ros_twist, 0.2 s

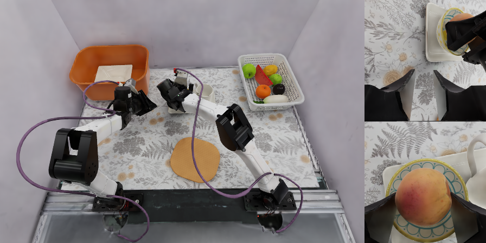R 501 45 72, 84 -17 -52, -20 -98 0, 73. L 410 183 108, 75 -39 -54, 0 -81 59, 28. Camera -128 24 852, 52 2 -86, 0 -100 -2

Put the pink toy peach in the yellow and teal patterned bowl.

right_twist: {linear: {x: -0.002, y: -0.002, z: 0.000}, angular: {x: 0.01, y: 0.00, z: -0.01}}
right_gripper: {position: 0.033}
left_twist: {linear: {x: 0.000, y: 0.000, z: 0.000}, angular: {x: 0.00, y: 0.00, z: 0.00}}
left_gripper: {position: 0.029}
